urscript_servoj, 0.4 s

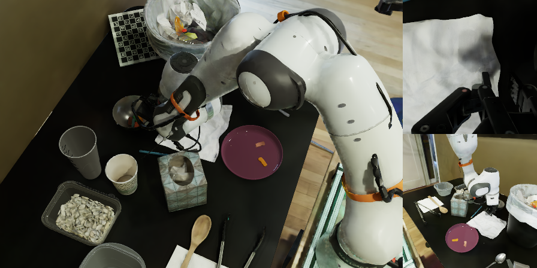R joints -20 45 2 -114 6 174 67, 618 -194 23, 26 -5 -97, 97 -2 26, 28. Camera 186 428 1164, 23 -47 -85, -90 -44 0
servoj([-0.3405, 0.7884, 0.0366, -1.9976, 0.1014, 3.0408, 1.1672])
rq_move(175)

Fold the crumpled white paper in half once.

servoj([-0.3594, 0.7953, 0.0507, -1.9926, 0.1045, 3.0414, 1.1391])
